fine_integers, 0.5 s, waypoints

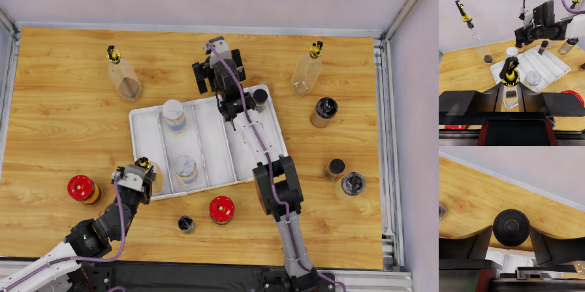R 604 -61 76, 79 32 -53, 38 -93 0, 86. L 275 102 232, 94 -27 -21, -28 -96 -2, 30. Camera 17 -92 1465, 25 1 -97, 3 -100 0
60355,-6063,7647,-25453,-5038,-14176,8586,27496,10226,23215,23020,-3392,18599,2958

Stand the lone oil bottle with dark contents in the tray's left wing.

61163,-5915,7274,-25288,-5010,-14435,8666,27621,10309,22729,22806,-3146,18763,1620
